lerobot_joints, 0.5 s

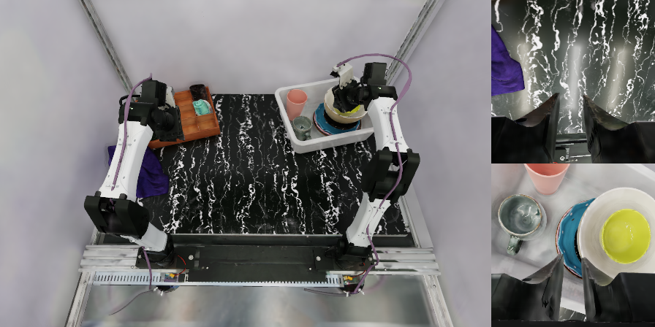R joints -6 113 111 -44 -24 -38, 517 -311 231, 68 34 -65, 59 -78 21, 19. L joints -5 88 96 -66 3 -15, 339 255 259, 53 -11 -84, 10 -98 18, 23. Camera -186 23 975, 51 1 -86, 1 -100 -1
{"right_j1.pos": -6.0, "right_j2.pos": 112.6, "right_j3.pos": 110.8, "right_j4.pos": -43.8, "right_j5.pos": -24.1, "right_j6.pos": -38.3, "right_grip.pos": 23, "left_j1.pos": -5.3, "left_j2.pos": 87.5, "left_j3.pos": 96.4, "left_j4.pos": -66.5, "left_j5.pos": 3.3, "left_j6.pos": -14.8, "left_grip.pos": 27}

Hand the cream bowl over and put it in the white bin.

{"right_j1.pos": -6.6, "right_j2.pos": 109.2, "right_j3.pos": 107.7, "right_j4.pos": -47.6, "right_j5.pos": -25.6, "right_j6.pos": -39.1, "right_grip.pos": 22, "left_j1.pos": -5.3, "left_j2.pos": 87.5, "left_j3.pos": 96.4, "left_j4.pos": -66.5, "left_j5.pos": 3.3, "left_j6.pos": -14.8, "left_grip.pos": 28}
